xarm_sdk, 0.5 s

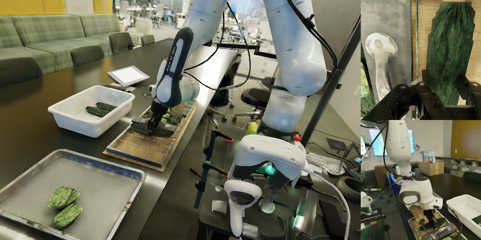R 486 18 60, 20 2 -98, -11 99 0, 41. Camera 123 716 586, 28 -82 -50, -92 -38 12
arm.set_servo_cartesian([486.3, 17.7, 60.0, -180.0, 11.4, -173.6])
arm.set_gripper_position(402)

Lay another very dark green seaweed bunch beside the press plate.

arm.set_servo_cartesian([495.5, 17.8, 42.5, -179.8, 12.0, -173.3])
arm.set_gripper_position(12)
